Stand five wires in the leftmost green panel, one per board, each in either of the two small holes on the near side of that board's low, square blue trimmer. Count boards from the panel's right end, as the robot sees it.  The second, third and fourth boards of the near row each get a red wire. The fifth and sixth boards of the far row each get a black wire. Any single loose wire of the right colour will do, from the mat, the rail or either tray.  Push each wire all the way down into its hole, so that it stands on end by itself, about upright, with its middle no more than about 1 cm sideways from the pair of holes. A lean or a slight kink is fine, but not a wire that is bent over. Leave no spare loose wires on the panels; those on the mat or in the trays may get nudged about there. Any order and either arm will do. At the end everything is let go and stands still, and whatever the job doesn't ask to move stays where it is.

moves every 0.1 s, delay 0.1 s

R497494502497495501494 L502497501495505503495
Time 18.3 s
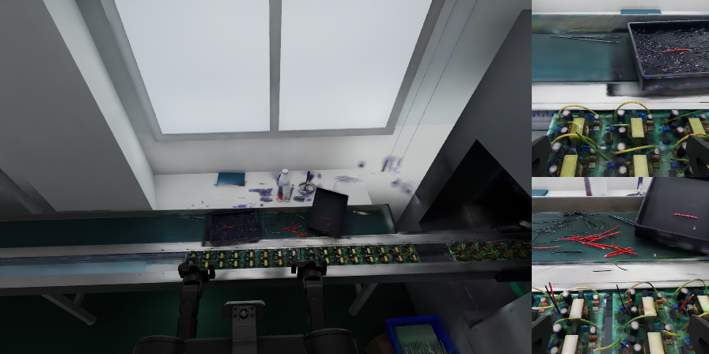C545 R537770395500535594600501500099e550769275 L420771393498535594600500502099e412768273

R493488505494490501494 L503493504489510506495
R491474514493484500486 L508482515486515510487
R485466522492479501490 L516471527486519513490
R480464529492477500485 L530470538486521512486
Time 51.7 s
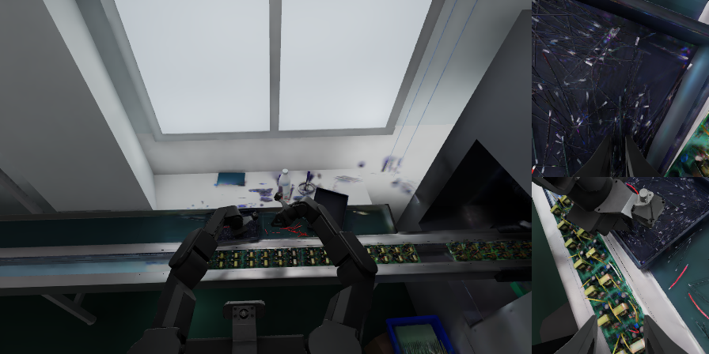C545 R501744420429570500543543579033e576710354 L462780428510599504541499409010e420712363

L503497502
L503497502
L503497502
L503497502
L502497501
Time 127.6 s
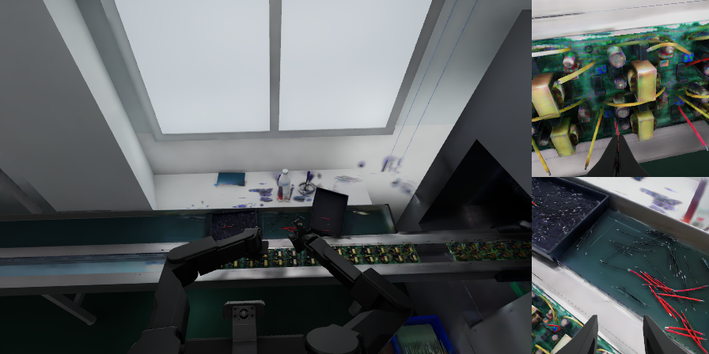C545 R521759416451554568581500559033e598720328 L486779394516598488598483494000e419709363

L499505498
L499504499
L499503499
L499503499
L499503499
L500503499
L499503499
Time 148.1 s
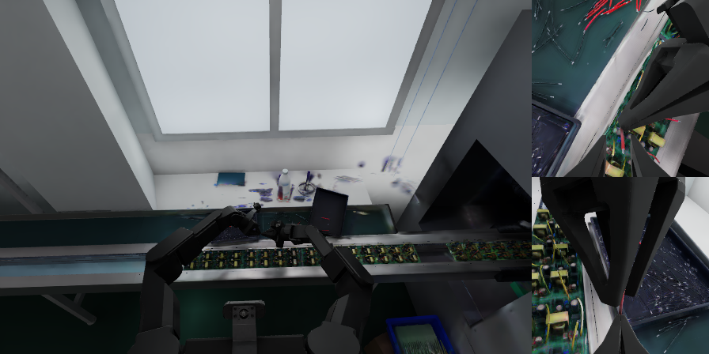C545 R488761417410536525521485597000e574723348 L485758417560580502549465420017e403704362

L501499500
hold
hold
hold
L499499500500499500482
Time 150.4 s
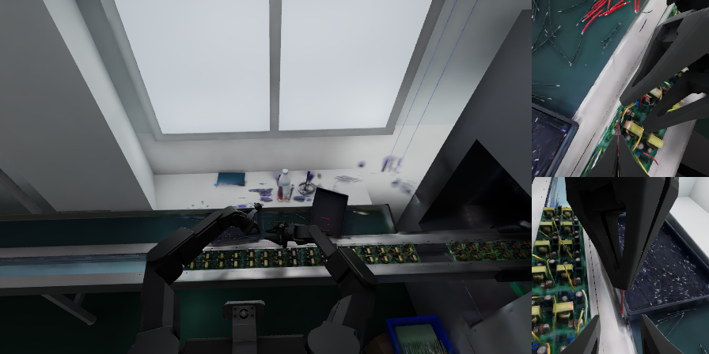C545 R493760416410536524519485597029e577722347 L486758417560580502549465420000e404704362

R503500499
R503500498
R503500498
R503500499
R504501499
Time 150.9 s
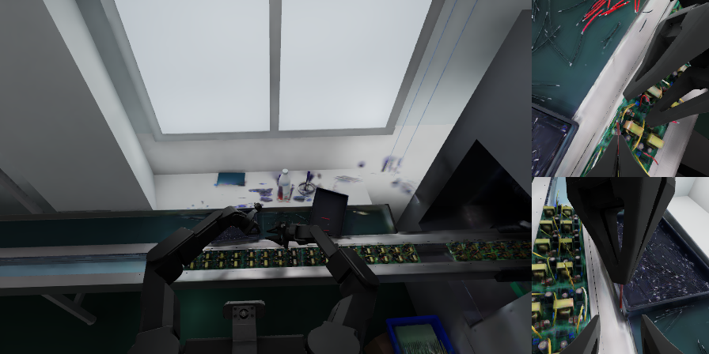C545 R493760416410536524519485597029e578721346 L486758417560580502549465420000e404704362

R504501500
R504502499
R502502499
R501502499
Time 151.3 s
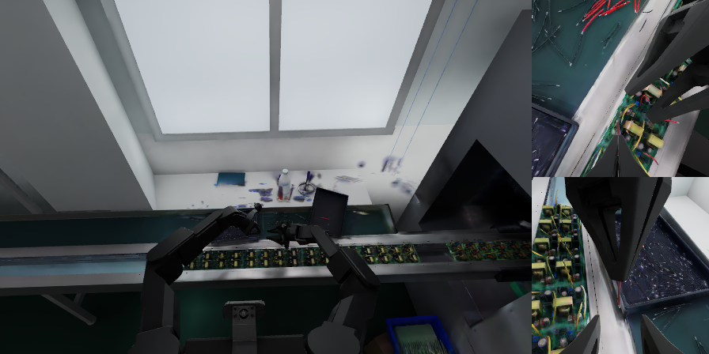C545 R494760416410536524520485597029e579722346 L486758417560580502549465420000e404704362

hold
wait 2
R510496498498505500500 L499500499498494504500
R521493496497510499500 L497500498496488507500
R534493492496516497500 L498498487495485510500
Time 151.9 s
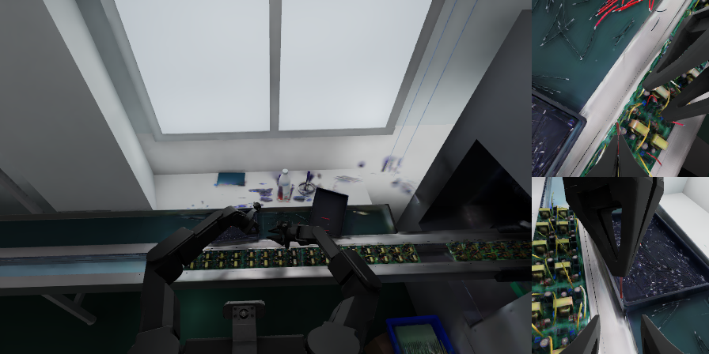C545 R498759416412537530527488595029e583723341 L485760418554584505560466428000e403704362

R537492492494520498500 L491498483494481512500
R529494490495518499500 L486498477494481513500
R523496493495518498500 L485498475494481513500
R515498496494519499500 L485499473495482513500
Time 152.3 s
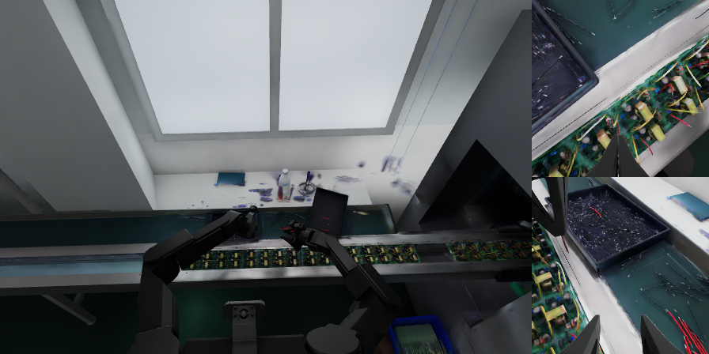C545 R514759416428546552557495582029e593725330 L478762411533594509587474458000e401703361

R512499497495519499500 L484499474495481513500e499500500
R505500497496516499505 L484502477495481513500e505499502
R499499497496513499505 L488507477494481512500
R496498499497510500500e492515495 L493514480496488509500
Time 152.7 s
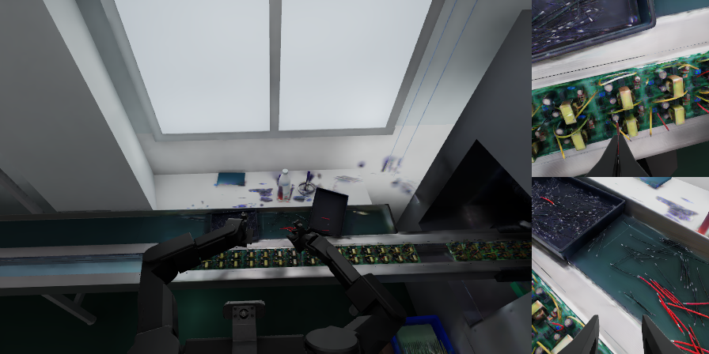C545 R521760416445552565576499565032e594729324 L469764403513599506599488488000e401703361

R492496499499507501500e491514497 L503513484499496504500
R488498499 L505518486
R487498498 L504526485
R492499500 L504523485
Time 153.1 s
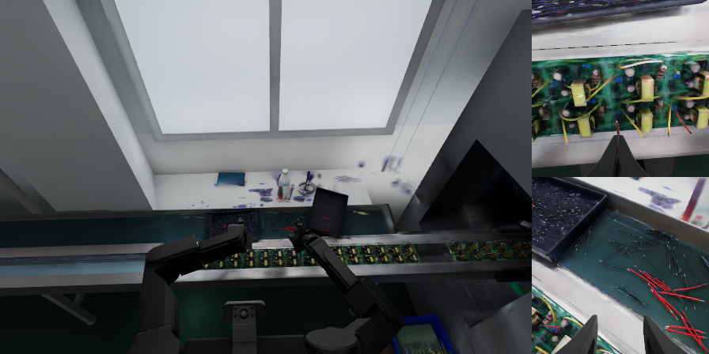C545 R521760416451554569582501558033e593732322 L467771398506600505600495497000e403705361

R493500500 L504516490e503508498
R493499500 L505506496e503501501
R496500500 L504501495
L504499498
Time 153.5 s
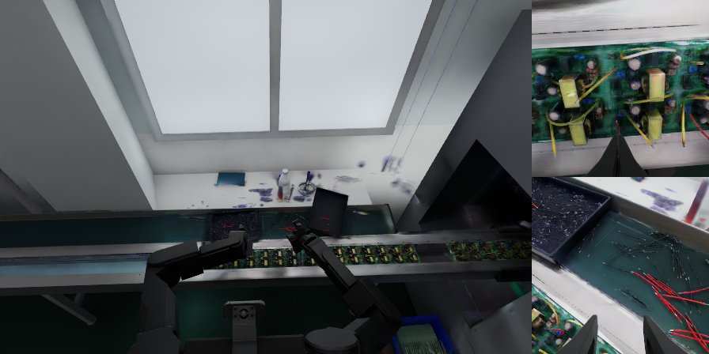C545 R520759416450553569581501558033e593732322 L467775396505600505600495497000e404709360

L505499498
L505499498
L505499498
L504499497
L503499498
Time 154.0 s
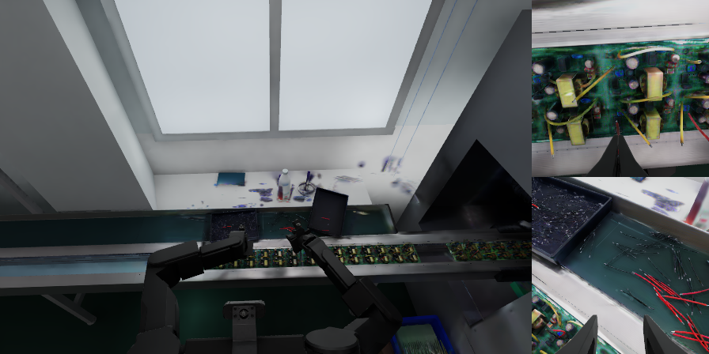C545 R519759416450553569581501558033e592732322 L468775395505600504600495496000e404709360

L502500499
hold
hold
hold
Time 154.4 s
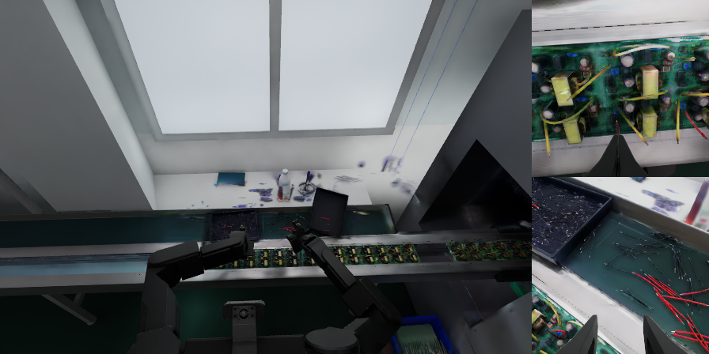C545 R519759416450553569581501558033e592732323 L468775395506600504600494496000e404709360

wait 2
L500502499
L500505498
L500506497
L500509495
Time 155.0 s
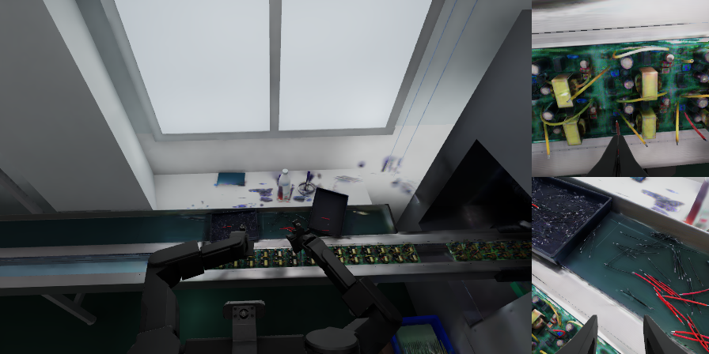C545 R519759416450553569581500558033e592732323 L468775395506600505600494496000e404709360

L500510494
L500510494499501500500
L501508496
L500507496
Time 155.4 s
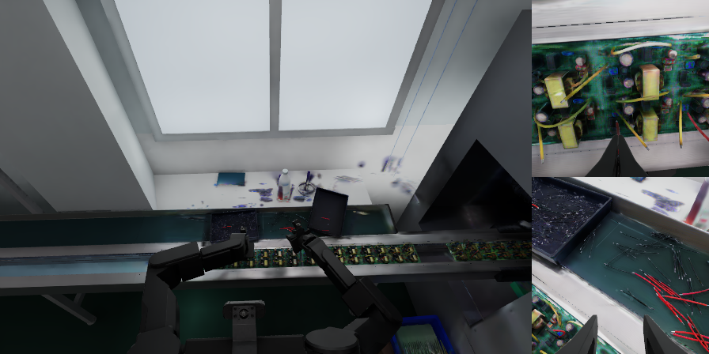C545 R519759416450553569581500558033e592732323 L469777394506600505600494495000e404710360

L499506496
L499505497
L499504498
L499504498
L499504498
L499503498
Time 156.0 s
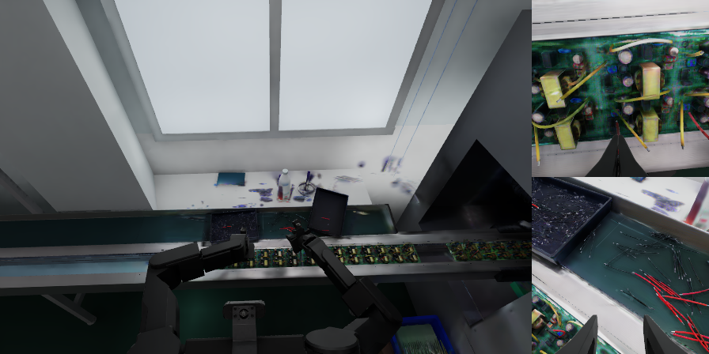C545 R519759416450553569581500558033e592732323 L469778394506600504600494495000e404711360

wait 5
L500501500
L500502500
L500503499
L500503499
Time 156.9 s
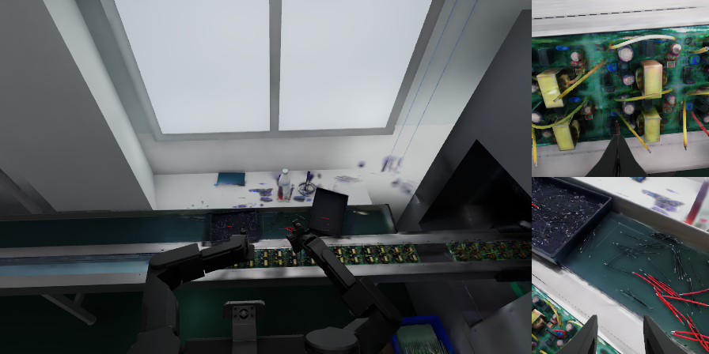C545 R519759416450553569581500558033e592732323 L469779393506600504600494495000e404711359

L500502500
hold
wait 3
L500500502501500500500
hold
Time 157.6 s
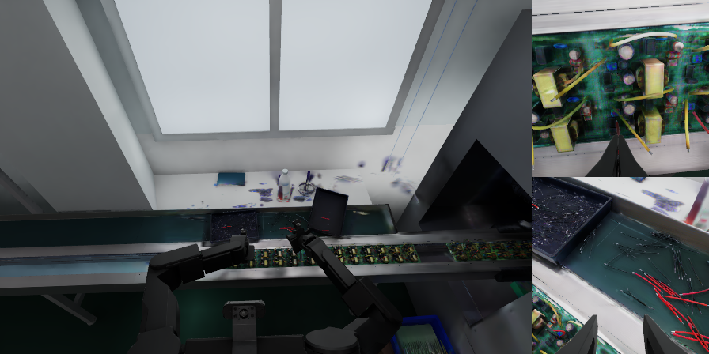C545 R519759416450553569581500558033e592732323 L469780393506600505600494495000e404712359

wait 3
L500501500
L499502499
L499503499
L499503499
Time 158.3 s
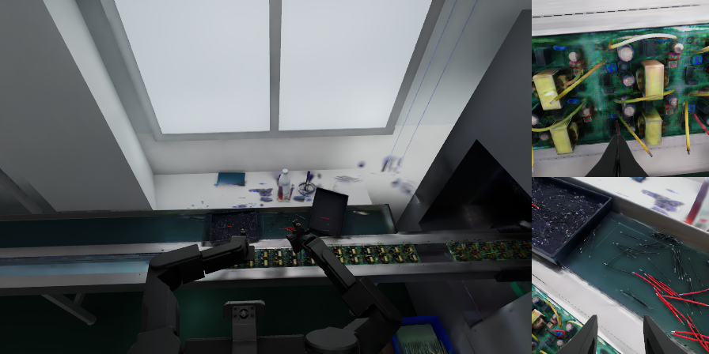C545 R519759416450553569581500558033e592732323 L469780393506600505600494495000e404712359

L499503499
L499503499
hold
hold
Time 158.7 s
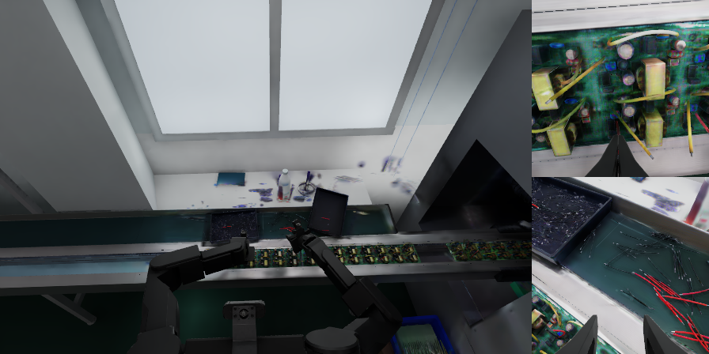C545 R519759416450553569581500558033e592732323 L469781392506600505600494495000e404713359

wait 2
L499502501
L499502501501500500500
L499503500
L499504499
L499503499
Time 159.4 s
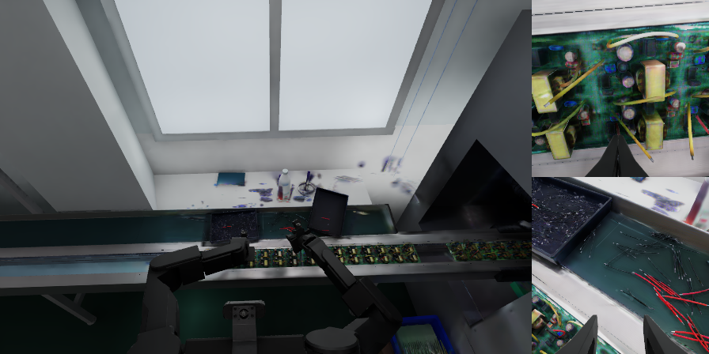C545 R519759416450553569581500558033e592732323 L469782393506600506600494494000e404713358

L499503499
L499502499
L499502499
L499502499
L499502499
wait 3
L499501500500500500515
L499500500500499500515
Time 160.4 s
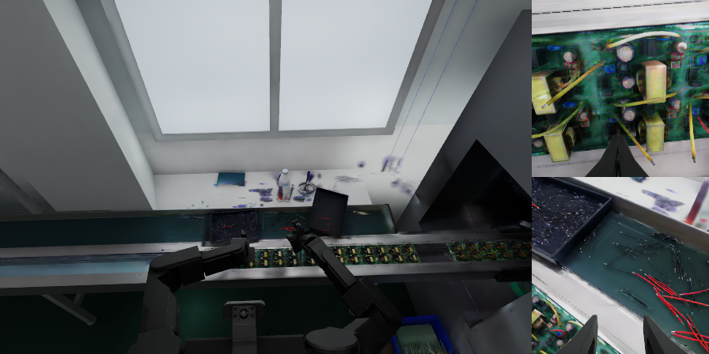C545 R519759416450553569581500558033e592732323 L469782392506600506600494494003e404714358

L499500500500500500512
L500496503
L500494505
L501494504
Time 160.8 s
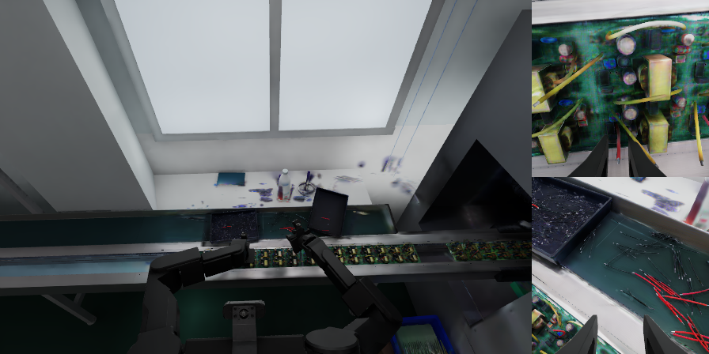C545 R519759416450553569581500558033e592732323 L469784391506600505600494494014e404714358

L501496502
L501491502
L501485502
L502475502
L502469500
L499466500
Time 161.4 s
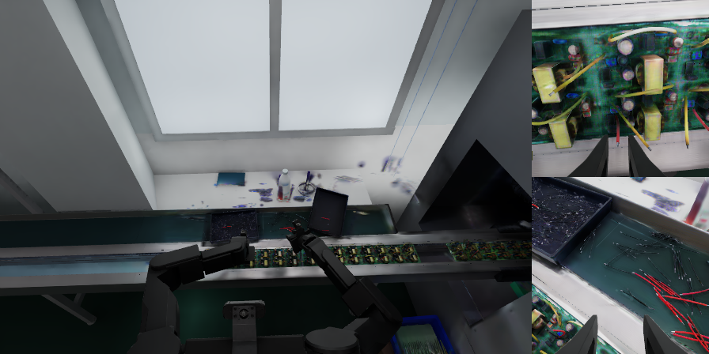C545 R519759416450553569581500558033e592732323 L469778392506600505600494495014e404711359

L496466497
L490466493501501500522
L487466490501501500522
L486474489500502500536
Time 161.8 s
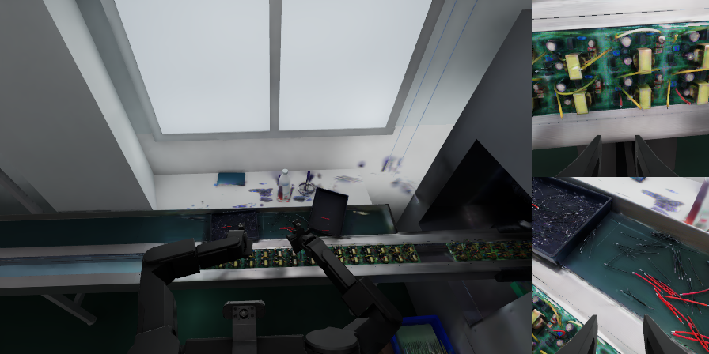C545 R519759416450553569581500558033e592732323 L466763391506600506600495496034e400703361

L488482490500502500525
L493492491500502500513
L498497494
L500499496
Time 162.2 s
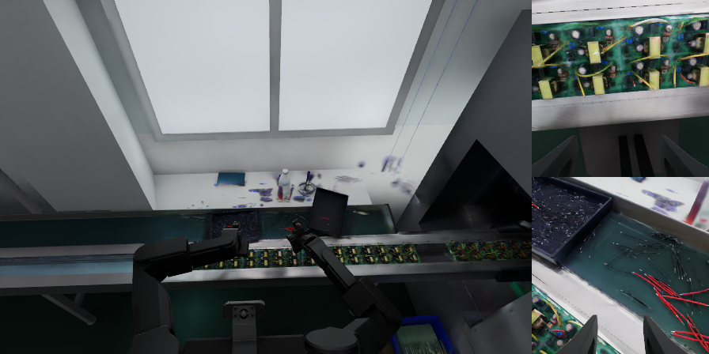C545 R519759416450553569581500558033e592732323 L463759389506600507600494495058e396699360

L500499496
L500499496
L500499496
L499499498
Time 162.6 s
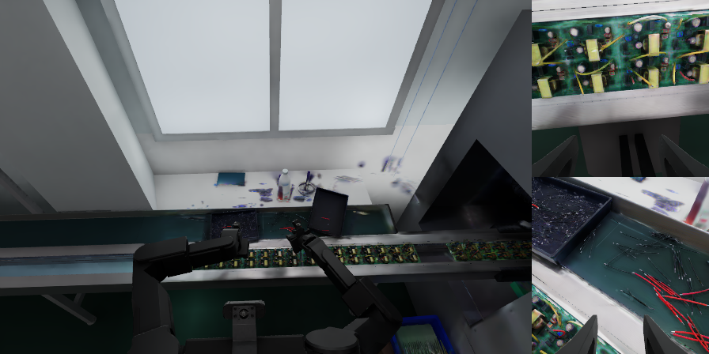C545 R519759416450553569581500558033e592732323 L463759388506600507600494494058e396699360

hold
hold
hold
hold
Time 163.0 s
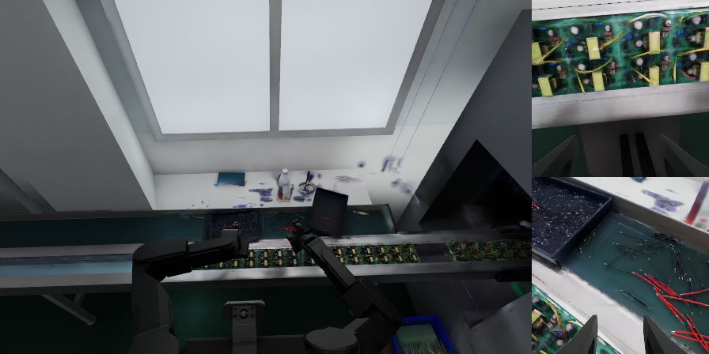C545 R519759416450553569581500558033e592732323 L463759388506600507600494494058e396699360

hold
hold
hold
hold
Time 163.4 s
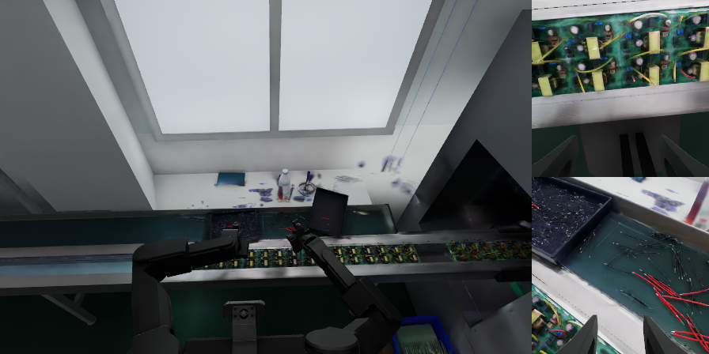C545 R519759416450553569581500558033e592732323 L463759388506600507600494494058e396699360

hold
hold
hold
hold
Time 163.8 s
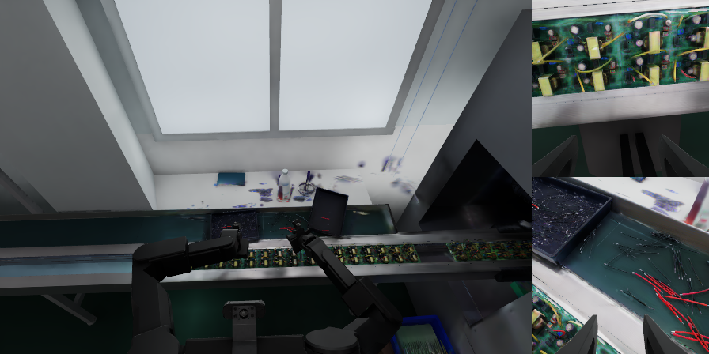C545 R519759416450553569581500558033e592732323 L463759388506600507600494494058e395699360

hold
hold
hold
hold
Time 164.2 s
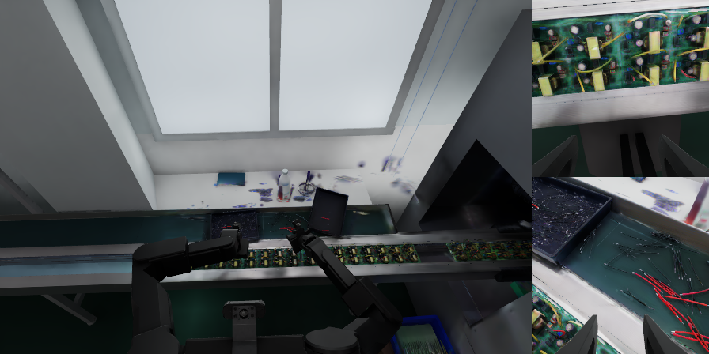C545 R519759416450553569581500558033e592732323 L463759388506600507600494494058e395699360

done
